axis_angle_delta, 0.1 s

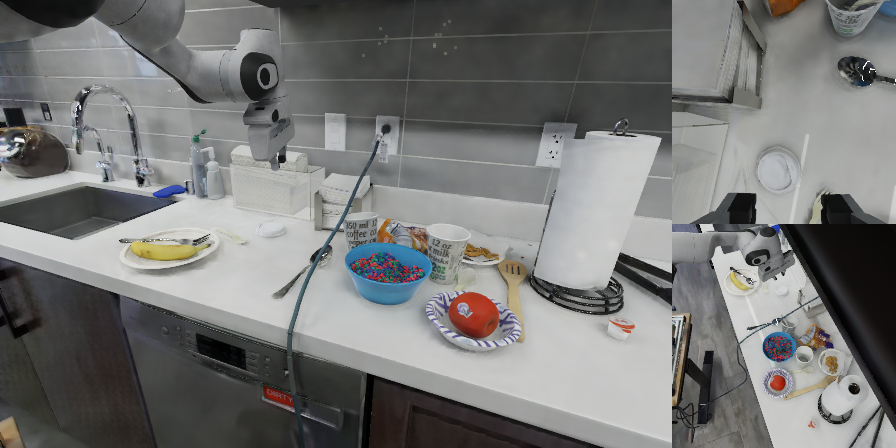R 695 273 218, 16 4 -99, -87 -46 -16, 35. Camera 137 -371 400, 72 58 -38, 64 -77 1

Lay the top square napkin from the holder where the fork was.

position: 3.4 -2.2 0.0; rotation: -0.47 -0.55 -0.69 4.2; gripper: 3.6
